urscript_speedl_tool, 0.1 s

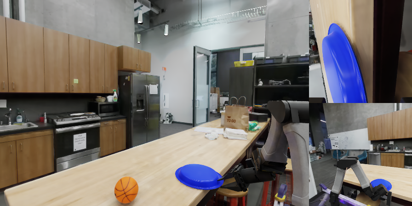R 300 395 685, -67 48 57, 35 88 -33, 27. Camera 406, 0 7 100, 100 -2 0

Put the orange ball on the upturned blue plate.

speedl(in_tool([-0.017, -0.061, -0.108, -0.04, -0.01, -0.20]), a=5)
rq_move(164)
